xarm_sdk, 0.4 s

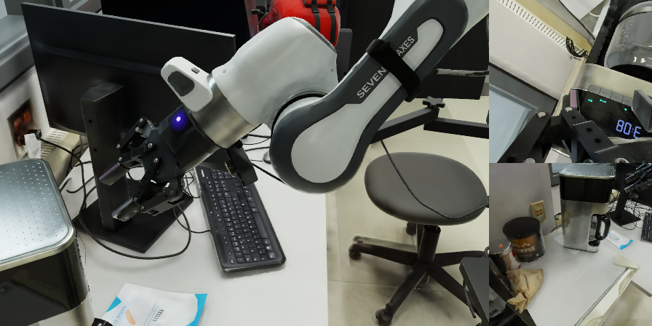R 768 -96 302, 75 16 -64, -48 79 -37, 56. Camera 540 460 711, 8 -85 -53, -100 -9 0
arm.set_servo_cartesian([767.8, -95.8, 302.5, -149.9, 42.7, -127.2])
arm.set_gripper_position(546)

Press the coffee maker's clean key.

arm.set_servo_cartesian([806.4, -92.4, 270.0, -149.8, 41.9, -126.2])
arm.set_gripper_position(0)
